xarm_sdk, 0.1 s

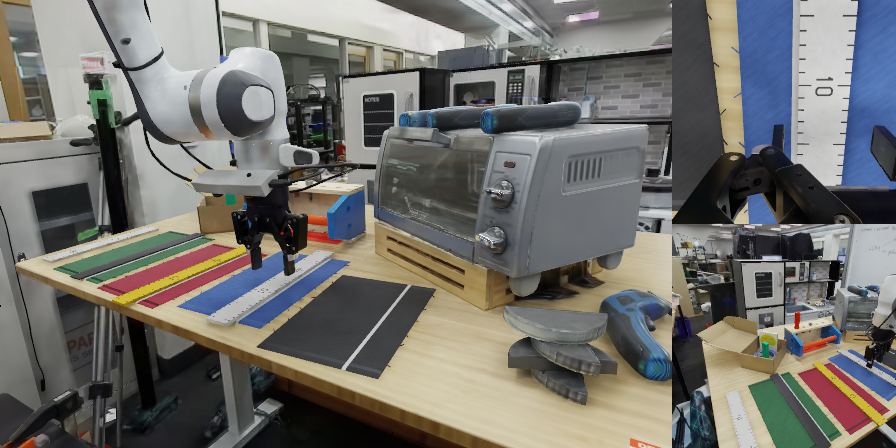R 497 55 37, -3 -1 -100, -4 100 -1, 62. Camera -16 -410 305, 81 52 -28, 53 -85 -5
arm.set_servo_cartesian([496.8, 55.5, 36.7, -179.7, -1.7, -177.5])
arm.set_gripper_position(626)

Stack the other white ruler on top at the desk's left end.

arm.set_servo_cartesian([513.7, 53.2, 42.9, -180.0, -0.2, -177.5])
arm.set_gripper_position(625)
